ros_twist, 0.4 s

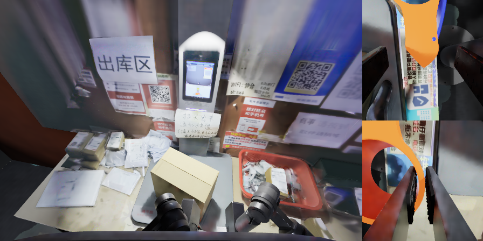R 242 -177 98, 1 13 -99, 99 -13 -1, 9. L 223 -66 147, -8 -34 -94, -97 23 0, 71. Base. Camera 61 1 924, 73 0 -68, 1 -100 0

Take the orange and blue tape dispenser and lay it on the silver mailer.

right_twist: {linear: {x: 0.000, y: 0.000, z: 0.000}, angular: {x: 0.00, y: 0.00, z: 0.00}}
right_gripper: {position: 0.000}
left_twist: {linear: {x: -0.008, y: -0.034, z: -0.100}, angular: {x: 0.01, y: -0.01, z: 0.00}}
left_gripper: {position: 0.072}
cmd_vel: {linear: {x: 0.000, y: 0.000}, angular: {z: 0.000}}
